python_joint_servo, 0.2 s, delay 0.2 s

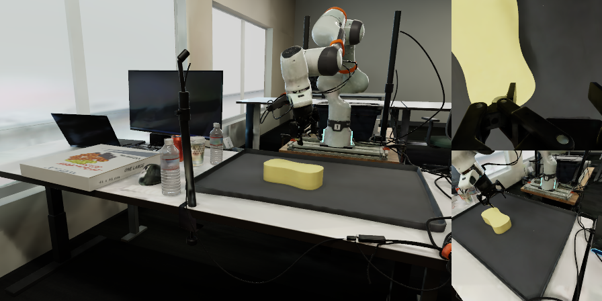R joints 0 31 -9 -91 10 102 -77, 590 -55 166, -33 14 -93, -85 39 36, 88. Camera 1816 165 409, -88 -41 -23, -42 91 0
arm.servo_j([-0.003, 0.548, -0.163, -1.597, 0.183, 1.786, -1.349])
arm.gripper.move(0.088)

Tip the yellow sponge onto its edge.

arm.servo_j([-0.100, 0.971, -0.140, -0.971, 0.125, 1.519, -1.577])
